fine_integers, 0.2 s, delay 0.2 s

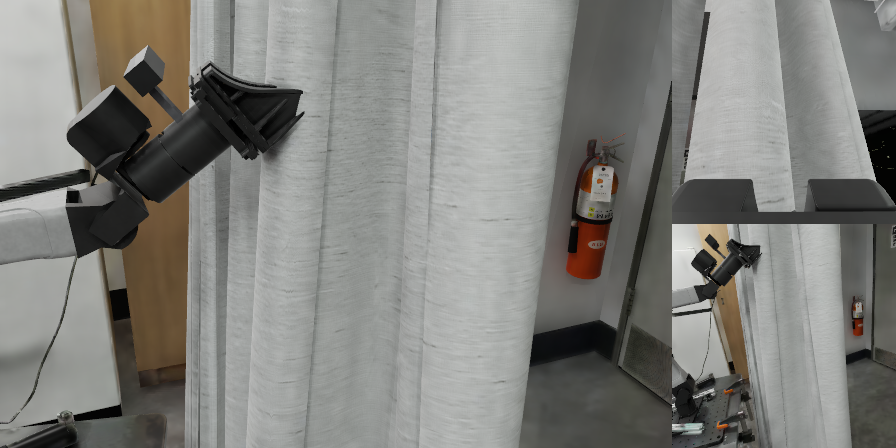R 411 50 579, 80 1 60, 4 -100 -4, 6. Camera 321 -607 708, 17 91 -38, 98 -18 0
41131,5022,57859,-13745,239,-27642,607

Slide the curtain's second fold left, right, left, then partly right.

40084,625,57920,-13988,3106,-28349,0
